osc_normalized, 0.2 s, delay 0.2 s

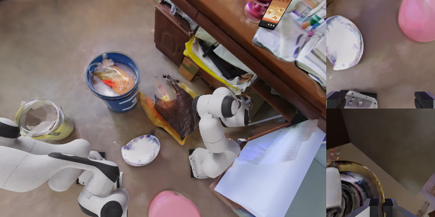R 338 -757 114, 5 -74 -67, -100 -8 0, 4. L -147 144 305, 0 0 -100, -100 -10 0, 78. Camera 33 42 1200, 28 -13 -95, -3 -99 12

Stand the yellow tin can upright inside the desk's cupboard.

[0.020, -0.032, -0.031, -0.004, -0.002, 0.012, 1.00, 0.000, 0.000, 0.000, 0.000, 0.000, 0.000, -1.00]
